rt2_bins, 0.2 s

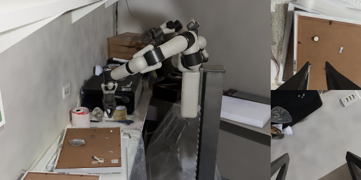R 279 -253 482, 78 4 -62, 29 86 43, 90. L 422 201 161, 0 0 -100, -35 93 0, 25. Camera 31 1790 905, 14 -93 -34, -99 -15 0

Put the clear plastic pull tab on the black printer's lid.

0 128 128 128 128 128 128 1 129 150 119 128 127 126 183
